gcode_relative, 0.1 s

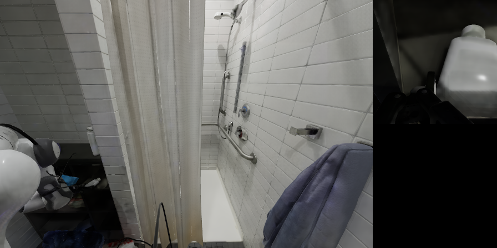R 529 478 201, 85 -5 -53, -6 -100 1, 71. Camera -20 -362 945, 93 15 -34, 16 -99 0

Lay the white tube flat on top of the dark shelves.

G91 G1 X-13.3 Y-0.5 Z8.5 A0.0 B0.0 C0.0 S31.1
